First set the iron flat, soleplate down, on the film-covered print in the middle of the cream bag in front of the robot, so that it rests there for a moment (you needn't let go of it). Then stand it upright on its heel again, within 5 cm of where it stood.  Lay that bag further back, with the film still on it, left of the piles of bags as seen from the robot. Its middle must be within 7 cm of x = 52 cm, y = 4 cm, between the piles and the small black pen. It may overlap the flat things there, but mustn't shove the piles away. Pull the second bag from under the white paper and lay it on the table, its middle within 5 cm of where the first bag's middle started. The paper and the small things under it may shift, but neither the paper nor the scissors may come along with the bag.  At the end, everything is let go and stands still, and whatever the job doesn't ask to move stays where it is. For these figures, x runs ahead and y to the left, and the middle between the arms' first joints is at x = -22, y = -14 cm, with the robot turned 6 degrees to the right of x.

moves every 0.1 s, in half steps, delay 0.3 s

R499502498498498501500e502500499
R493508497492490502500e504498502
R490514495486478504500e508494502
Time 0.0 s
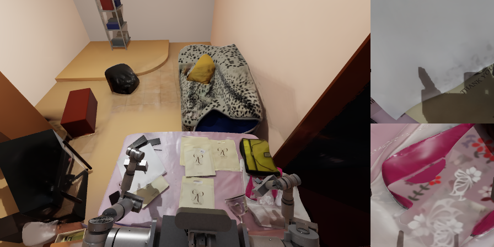C548 R623777350502595532580479556080e651769292 L411789381498600501600502496080e402768324

R487518489484470508500e515490502
R488520484478464511500e521488499
R489520478474456516500e526484500
R488516477474454523500e529482501
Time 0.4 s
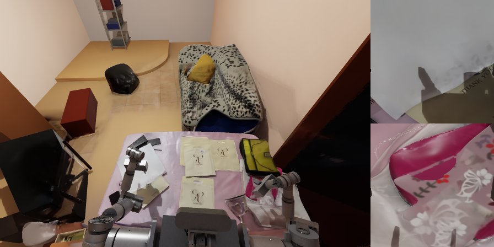C548 R621781348496597523571487569080e653768292 L411789381498600501600502496080e402768324

R489508471473454528500e531480500
R491498470474452535500e533476501
R495486473478454541500e535474500
R500474477483460548500e535474495
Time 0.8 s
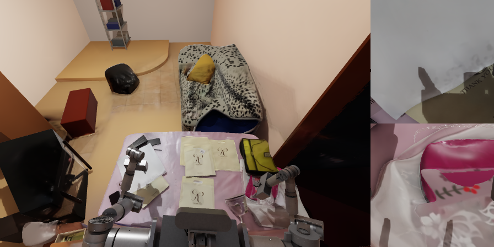C548 R618784342476597498541512590080e659765292 L411789381498600501600502496080e402768324

R507464484489466551500e536474494
R513454490494472555500e535474492
R519444500500480557500e534474493
R524438509504488556500e531474493
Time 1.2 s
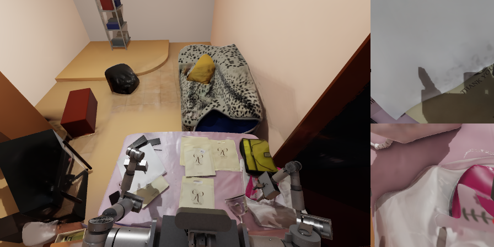C548 R618777336445579472496531595080e668759291 L411789381498600501600502496080e402768324

R531436516509494553500e528476492
R536438520511500549500e525478492
R540444523514504543500e522480494
R540450523514506538500e519484493
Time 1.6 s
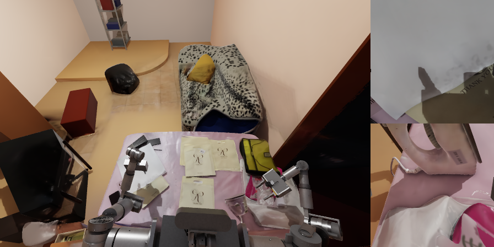C548 R623764337420552469476520595080e674753289 L411789381498600501600502496080e402768324

R534458521513508529500e516486495
R527470517510506520500e510490496
R515482509505504511500e504494500
R505492504e500500500
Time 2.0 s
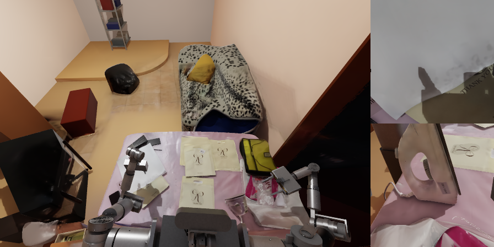C548 R631755341408532476476503597080e678750288 L411789381498600501600502496080e402768324

hold
hold
R498498504
R498498504
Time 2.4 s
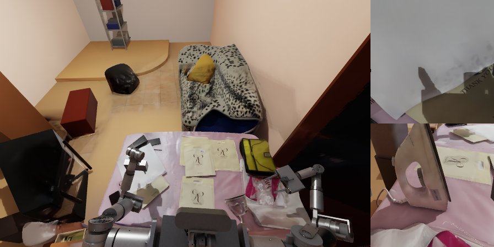C548 R632753342407530478477501597080e679749287 L411789381498600501600502496080e402768324

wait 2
R492510495e496508493
R475534482e492524475
R452564464e483542449
R437586443497500499500e477554425
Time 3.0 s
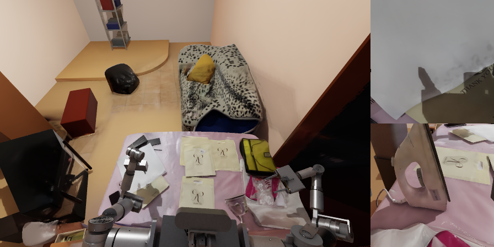C548 R632753343407530479478500598080e678751285 L411789381498600501600502496080e402768324

R426596426496500498500e473558406
R423594413498502497500e470554390
R430580409499504498500e469542385
R441564414500506500500e473530390
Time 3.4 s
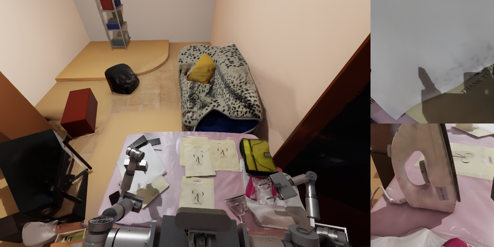C548 R618771331407532480479500598080e674760270 L411789381498600501600502496080e402768324

R454546432500506500500e478518410
R473528453e486508443
R490510480e494504478
R497502495
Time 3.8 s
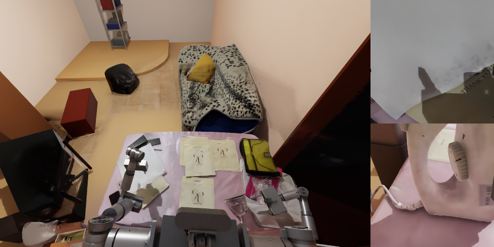C548 R607783316407533483482500598080e669766254 L411789381498600501600502496080e402768324

hold
hold
hold
R488504500499502498463
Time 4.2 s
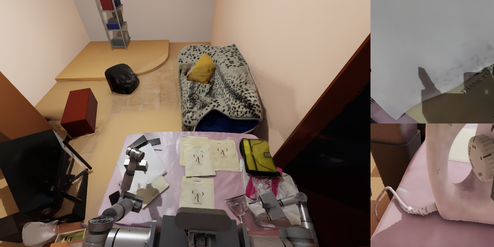C548 R606784314407533483482500598080e668767249 L411789381498600501600502496080e402768324

R477508497499504498463
R474510495500502500483
R474508495498502501500
R476508496
R479508496500502500500
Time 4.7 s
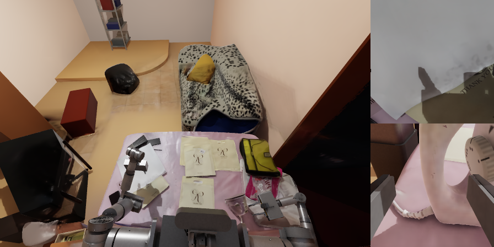C548 R602785314407533485484500599045e667768248 L411789381498600501600502496080e402768324

R482506497
R483506496
R485506498500502500500
R485504498
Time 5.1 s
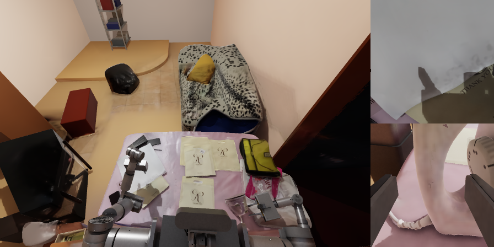C548 R598786314407533487486500599044e665769246 L411789381498600501600502496080e402768324

R486504497
R487504498500502500500
R489504497
R491504496
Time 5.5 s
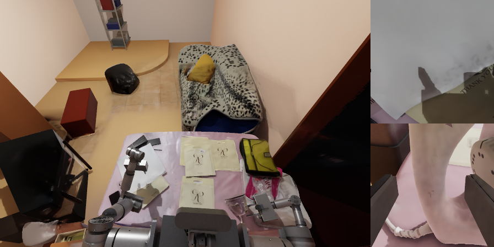C548 R595787314407533488487500599044e664770245 L411789381498600501600502496080e402768324

R492502498
R493502500
R493502500500502500500
R493502500
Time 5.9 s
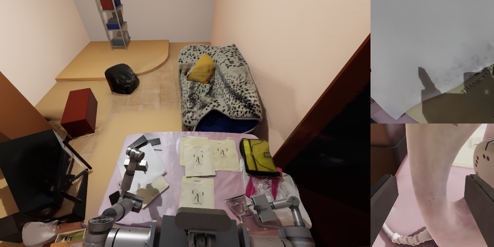C548 R593788313406533488488500599044e662770244 L411789381498600501600502496080e402768324

R493502497
R494502499
R496502500
R496502498
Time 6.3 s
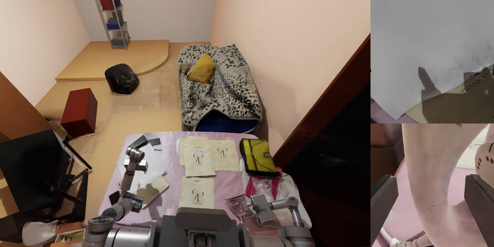C548 R591788313406533489488500599044e662771243 L411789381498600501600502496080e402768324

R496502498
R496502500
R496502500
R494502499500502500500
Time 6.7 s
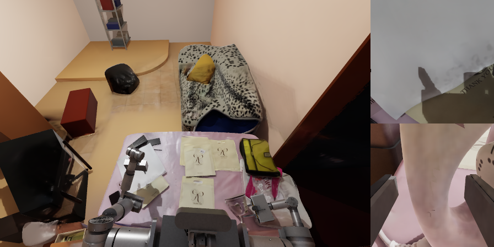C548 R591789313406533489488500599044e661771243 L411789381498600501600502496080e402768324

R494502499
R494502499
R496502500
hold
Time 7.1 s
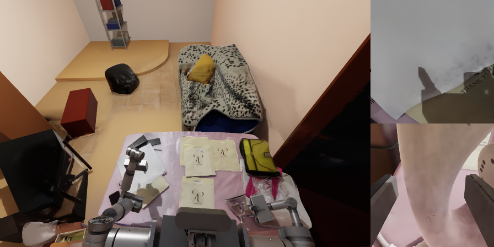C548 R589789313406534490489500599044e661771242 L411789381498600501600502496080e402768324

hold
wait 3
R500500500500500500460
R499500498500500500460
R500500500500500500472
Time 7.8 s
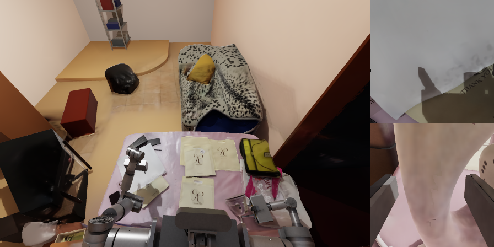C548 R589789313406533490489500599036e661771242 L411789381498600501600502496080e402768324

R500500500500500500472
R500500500500500500472
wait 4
R500488500
R500476500
R490456504492500498490
R481436507485502498490
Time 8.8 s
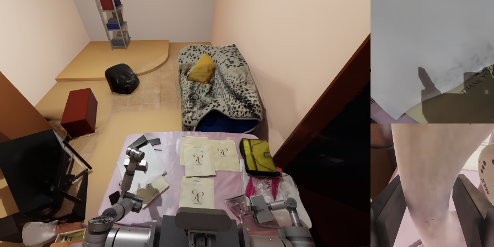C548 R588788312406533490490502599028e661771243 L411789381498600501600502496080e402768324

R469446514478502495490
R461462517471502492490
R456464520470502493490
R455466518467502492490
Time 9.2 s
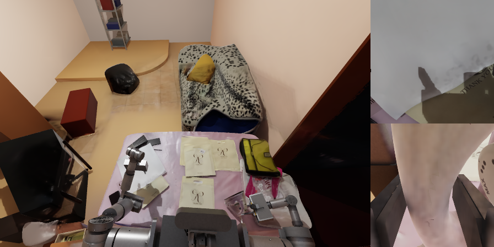C548 R584779313407535486493520598028e661772249 L411789381498600501600502496080e402768324

R453464519467500492490
R454464521470500493490
R454464521468502494490
R453464519468502494490
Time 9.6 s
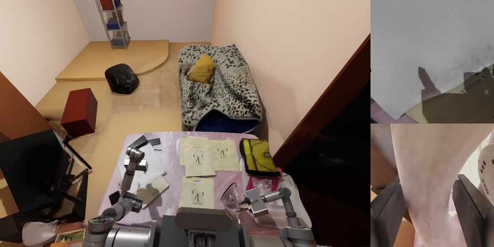C548 R574772317410536478497546589028e658773262 L411789381498600501600502496080e402768324

R453464519467502492490
R453464519467502492490
R453462519468502494490
R455462518468502494490
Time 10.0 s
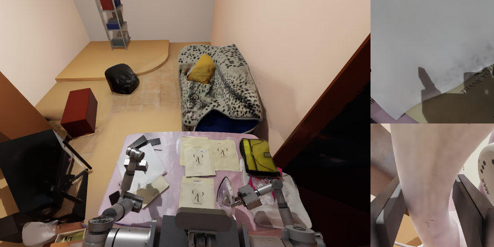C548 R565765320411535471504569573028e653775276 L411789381498600501600502496080e402768324

R463470516474500495490
R472478512482500497490
R485488507492500498490
R497496502
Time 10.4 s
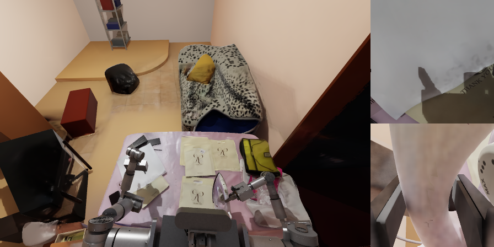C548 R557759324412533465509583555028e648774286 L411789381498600501600502496080e402768324

hold
hold
hold
hold
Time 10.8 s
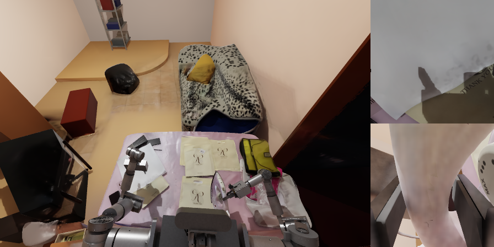C548 R556758324412532464509584553028e646774289 L411789381498600501600502496080e402768324

hold
R491502505494500501490e494502501
R469510519480502503490e478504514
R439522535461504501490e456508527
R415536545447504497490e437508539
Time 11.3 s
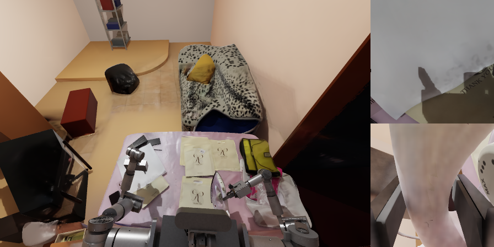C548 R555758325412532464509585552028e644775290 L411789381498600501600502496080e402768324

R394552546440502494490e425506546
R386564540437500489490e419502547
R390574530440500483490e419496545
R402572520450500479490e430494538
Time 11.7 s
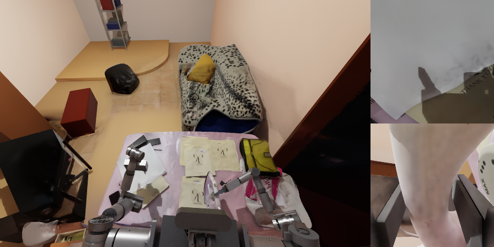C548 R539767334411519458512598518028e634776296 L411789381498600501600502496080e402768324

R422560510461500482490e443492530
R453536503477500489490e465494519
R481514500492498495490e485498507
R496502500
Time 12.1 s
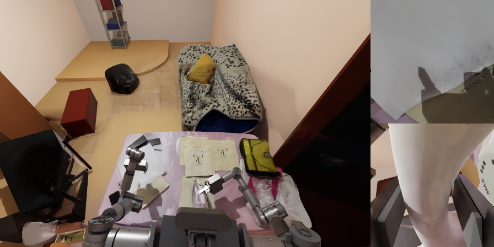C548 R519782339413514453525595481028e621775303 L411789381498600501600502496080e402768324

hold
hold
hold
hold
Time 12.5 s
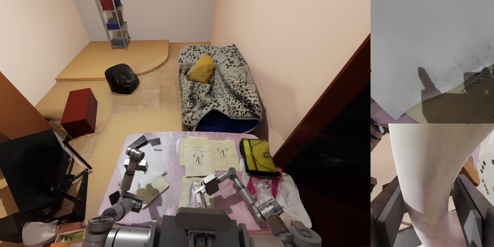C548 R517783339413514452527594478028e618775305 L411789381498600501600502496080e402768324

hold
hold
hold
R500504500
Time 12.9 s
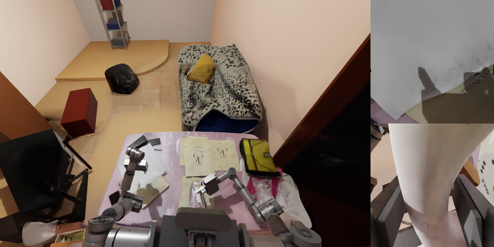C548 R517783339413514452527594478028e618775305 L411789381498600501600502496080e402768324

R500506500
R500504500
R500504500
R502506499
R502506499
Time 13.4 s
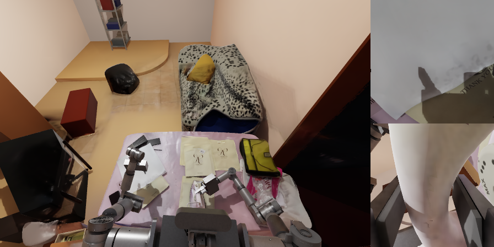C548 R517784339413514452527594477028e618775305 L411789381498600501600502496080e402768324

R500506500
R500504500
R500504500
R500504500
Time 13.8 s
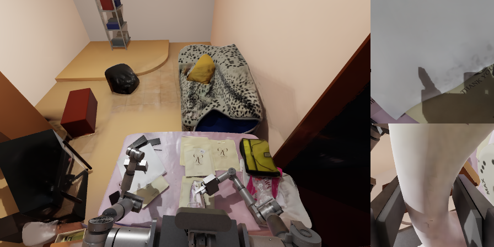C548 R517785339413514452527594477028e618775305 L411789381498600501600502496080e402768324

R499504498
R499506498
R500506500
R500504500
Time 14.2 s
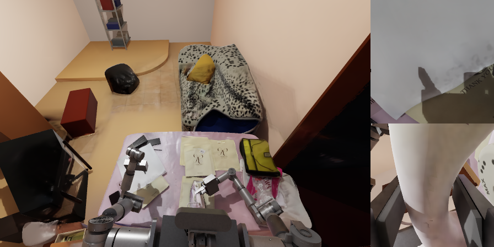C548 R517786339413514452527594477028e617775305 L411789381498600501600502496080e402768324

R500506500
R500506500
R500500500
hold
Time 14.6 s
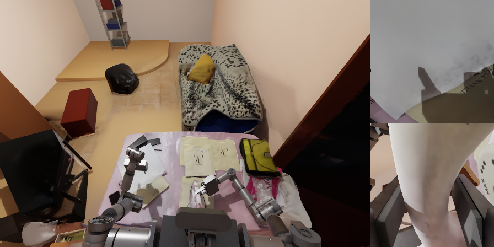C548 R517786339413513452527593477028e617775305 L411789381498600501600502496080e402768324

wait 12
R500490500
R500478500
R508454498506500501490
R517438494514500503490
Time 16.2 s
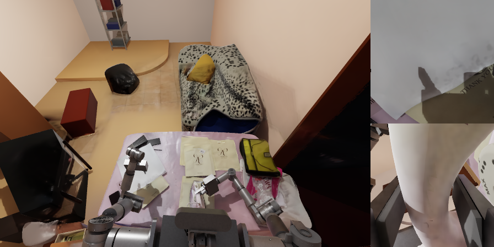C548 R517786339413514452527594478028e618775305 L411789381498600501600502496080e402768324

R530450491525498506490
R539468488530496507490
R542474488532498506490
R541474487533498508490
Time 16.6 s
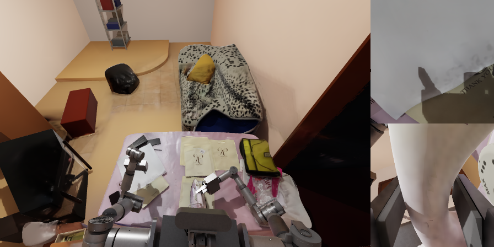C548 R519776337414516452524596489028e622774304 L411789381498600501600502496080e402768324

R543472486533498508490
R543472486532498506490
R543472486535498507490
R543472486535498507490
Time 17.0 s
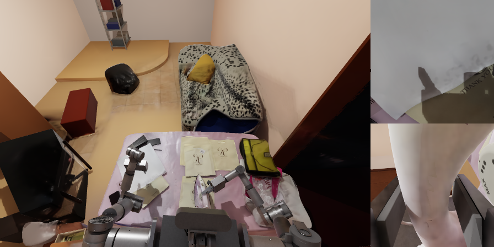C548 R528770334414523455518597514028e631774302 L411789381498600501600502496080e402768324

R541474487533498508490
R542474488533498508490
R542474488532498506490
R541472487533498508490
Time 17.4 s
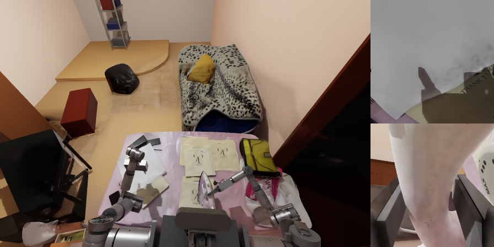C548 R538764331413529461511590542028e640773298 L411789381498600501600502496080e402768324

R541472487533498508490
R543472486533498508490
R543472486533498508490
R541474487533498508490
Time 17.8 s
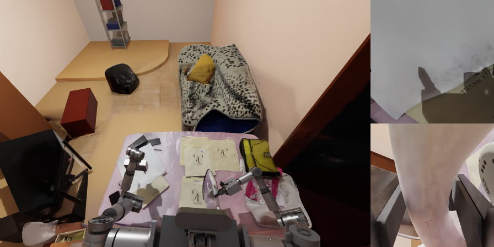C548 R546758328412533467505577564028e647771294 L411789381498600501600502496080e402768324

R531480490526500505490
R524484493518500503490
R514492496510500501490
R504498500
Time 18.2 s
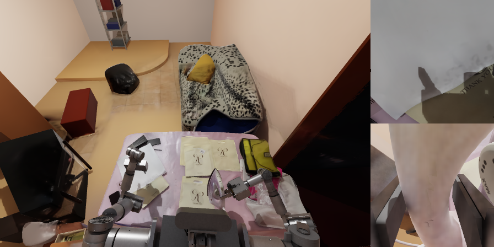C548 R553753325411535472500562578028e653770291 L411789381498600501600502496080e402768324

hold
hold
hold
R501500502501500502490e500502496
